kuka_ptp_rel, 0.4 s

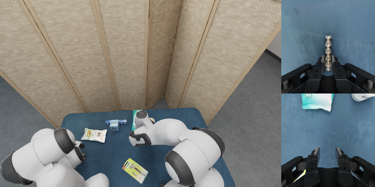R joints 20 -3 7 -153 1 150 -21, 372 -59 132, 0 0 -100, 4 -100 0, 34. L joints 30 9 3 -167 -9 176 9, 266 439 21, 0 0 -100, -22 -98 0, 11. Camera -69 -28 1145, 67 -4 -74, -8 -100 -1

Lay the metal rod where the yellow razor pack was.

R: GRIP(34.2)
L: PTP_REL {A1 0.01, A2 -0.14, A3 -0.03, A4 -0.08, A5 0.00, A6 0.09, A7 0.01}
L: GRIP(30.2)
